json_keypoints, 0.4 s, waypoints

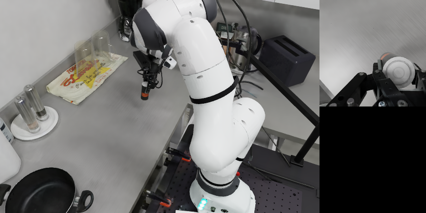R 446 -377 160, 26 29 -92, 72 -69 -1, 41. Camera -7 456 984, 29 -64 -71, -91 -41 0
{"arm": {"points": [415.1, -411.9, 270.2, 424.2, -356.1, 160.0, 468.2, -398.3, 159.2]}}

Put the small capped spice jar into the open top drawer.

{"arm": {"points": [302.8, -438.3, 291.1, 286.0, -434.7, 171.9, 298.9, -451.7, 171.4]}}
